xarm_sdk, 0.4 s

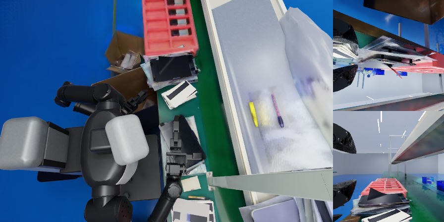R 303 154 308, 12 99 -1, 0 -1 -100, 54. L 141 436 88, 69 68 -23, 17 16 97, 41. Camera 226 -150 1214, 3 36 -93, 100 -9 0
right.set_servo_cartesian([303.2, 154.4, 307.9, -90.3, 0.2, -7.1])
right.set_gripper_position(498)
left.set_servo_cartesian([140.5, 436.2, 87.8, 103.2, -0.3, 134.6])
left.set_gripper_position(378)

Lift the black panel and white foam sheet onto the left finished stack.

right.set_servo_cartesian([303.1, 154.5, 307.7, -90.4, 0.2, -7.1])
right.set_gripper_position(500)
left.set_servo_cartesian([144.8, 437.1, 95.0, 102.0, 0.0, 134.4])
left.set_gripper_position(386)
